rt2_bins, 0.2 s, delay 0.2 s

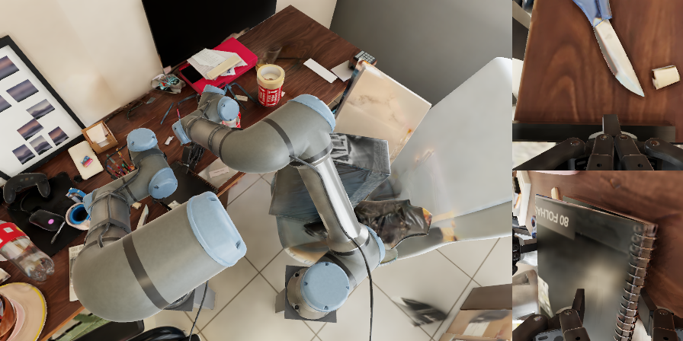R 398 237 34, -77 29 -58, 54 -20 -82, 50. L 260 324 58, -20 12 -97, 52 85 -1, 0. Camera -95 -39 1032, 46 2 -89, 7 -100 2

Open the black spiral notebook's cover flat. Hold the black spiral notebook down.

0 128 128 128 128 128 128 110 131 126 135 128 128 128 254
